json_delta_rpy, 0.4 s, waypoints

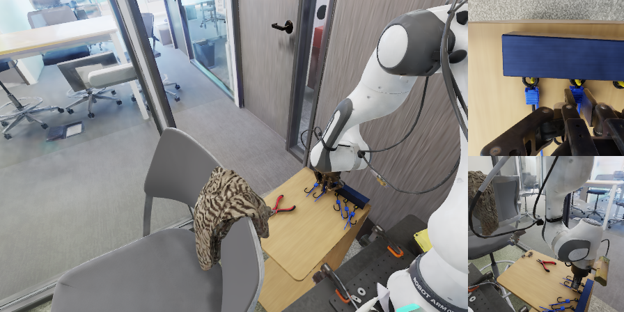R 423 -181 39, 0 4 -100, -99 -12 -1, 14. Camera 70 435 840, 65 -35 -67, -54 -83 -9

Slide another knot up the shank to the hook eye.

{"arm": {"position": {"x": -0.7, "y": -0.2, "z": 0.2}, "rotation": {"roll": 0.0, "pitch": 0.0, "yaw": -0.3}, "grip": 0.35}}
